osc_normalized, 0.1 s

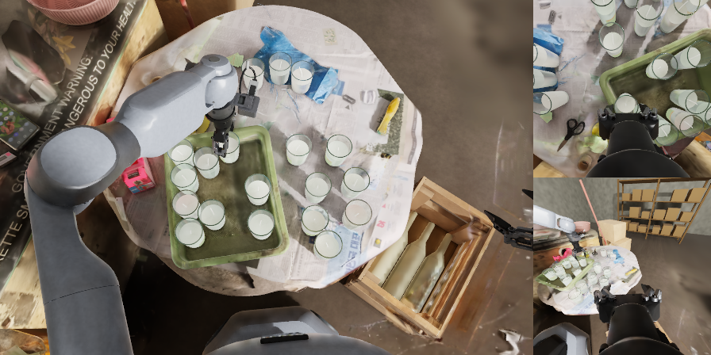R 306 -459 321, 77 28 -58, 37 -93 4, 90. L 597 81 81, 0 0 -100, -95 30 0, 78. Camera 130 19 1038, 35 -3 -94, -10 -100 0

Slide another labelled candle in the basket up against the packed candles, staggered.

[0.000, 0.000, 0.000, 0.000, 0.000, 0.000, -1.00, 0.005, -0.003, 0.013, 0.000, 0.000, 0.000, -0.89]
